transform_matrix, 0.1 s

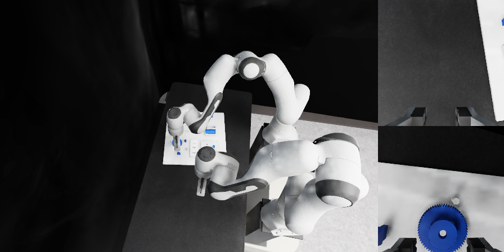R 595 -84 56, 0 0 -100, 27 -96 0, 46. L 401 178 200, 0 0 -100, 0 -100 0, 27. Camera 400 562 1298, 10 -52 -85, -98 -18 0
right matrix: 0.963 0.270 -0.002 0.595 0.270 -0.963 0.003 -0.084 -0.001 -0.003 -1.000 0.056; gripper: 0.046
left matrix: 1.000 0.000 -0.003 0.401 0.000 -1.000 -0.002 0.178 -0.003 0.002 -1.000 0.200; gripper: 0.027

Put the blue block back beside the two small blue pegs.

right matrix: 0.963 0.269 -0.001 0.595 0.269 -0.963 0.002 -0.085 0.000 -0.002 -1.000 0.041; gripper: 0.048
left matrix: 1.000 0.001 -0.003 0.401 0.001 -1.000 -0.002 0.178 -0.003 0.002 -1.000 0.200
